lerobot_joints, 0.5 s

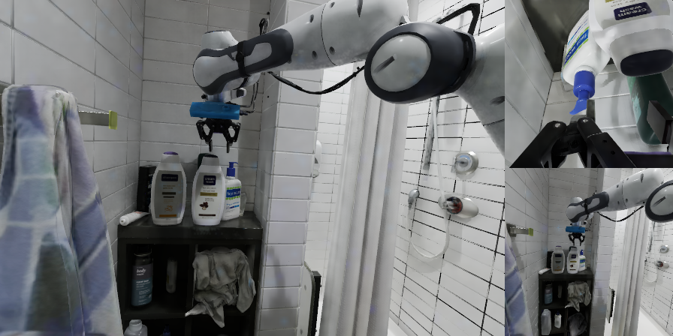R joints 40 34 -26 -63 -7 111 53, 752 227 248, 38 -25 -89, 53 85 -1, 55. Camera -21 526 269, 87 -48 -9, -48 -87 8
{"j1.pos": 39.9, "j2.pos": 33.6, "j3.pos": -26.0, "j4.pos": -63.3, "j5.pos": -7.2, "j6.pos": 111.1, "j7.pos": 53.0, "grip.pos": 62}

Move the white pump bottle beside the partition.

{"j1.pos": 33.7, "j2.pos": 34.4, "j3.pos": -23.8, "j4.pos": -60.7, "j5.pos": -1.8, "j6.pos": 106.1, "j7.pos": 49.5, "grip.pos": 63}
